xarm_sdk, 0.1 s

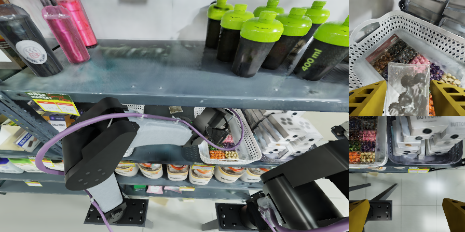R 110 -395 222, 46 0 -89, 2 -100 1, 93. L 296 -150 119, 55 -58 -60, -74 -67 -2, 54. Camera -57 27 584, 67 2 -74, 4 -100 0
right.set_servo_cartesian([109.6, -395.0, 221.6, 179.3, -27.6, 1.8])
right.set_gripper_position(850)
left.set_servo_cartesian([296.4, -150.4, 119.4, -177.9, -53.0, -49.6])
left.set_gripper_position(496)

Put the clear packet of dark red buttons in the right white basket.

right.set_servo_cartesian([109.7, -394.8, 221.7, 179.3, -27.6, 1.7])
left.set_servo_cartesian([284.6, -185.4, 59.8, -180.2, -42.0, -46.9])
left.set_gripper_position(431)
